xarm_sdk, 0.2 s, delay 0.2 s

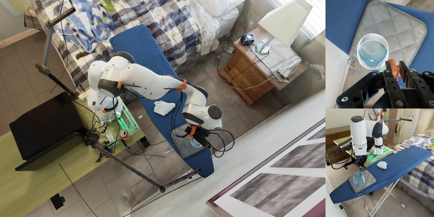R 365 -513 167, -10 -2 -100, -30 96 1, 20. Camera 75 -565 1271, 17 25 -95, 84 -55 0
arm.set_servo_cartesian([365.1, -513.1, 166.9, 179.4, -5.5, -162.7])
arm.set_gripper_position(197)

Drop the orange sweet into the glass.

arm.set_servo_cartesian([368.0, -552.1, 156.0, 179.9, 0.0, -162.0])
arm.set_gripper_position(193)
